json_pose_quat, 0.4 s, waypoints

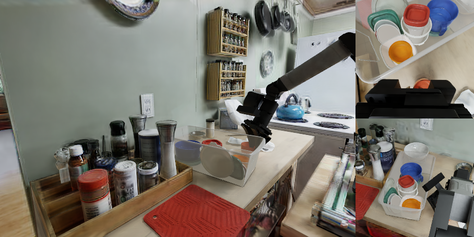R 320 95 40, 18 52 -84, 94 -34 -1, 26. Camera 23 757 312, 74 -64 -21, -65 -76 -2
{"arm": {"position": [0.320, 0.095, 0.040], "rotation": [0.169, -0.785, -0.548, -0.232], "gripper": 0.026}}

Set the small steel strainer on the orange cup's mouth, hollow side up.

{"arm": {"position": [0.357, 0.095, 0.099], "rotation": [0.191, -0.859, -0.345, -0.327], "gripper": 0.025}}
